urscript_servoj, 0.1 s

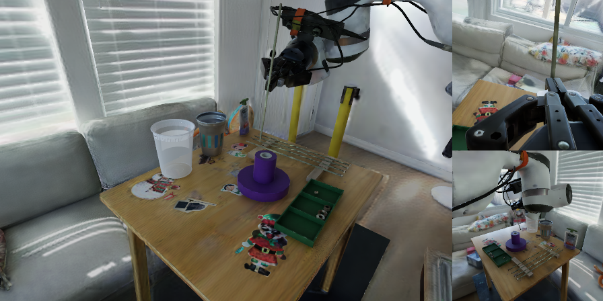R joints 85 -37 -94 -101 39 97 71, 566 -14 276, 9 96 -25, 99 -5 16, 4. Camera 380 534 424, 41 -77 -48, -88 -48 2
servoj([1.4855, -0.6458, -1.6409, -1.7656, 0.6748, 1.6954, 1.2364])
rq_move(243)

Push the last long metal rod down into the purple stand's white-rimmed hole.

servoj([1.3274, -0.6741, -1.5612, -1.9269, 0.8706, 1.7888, 1.2564])
rq_move(254)
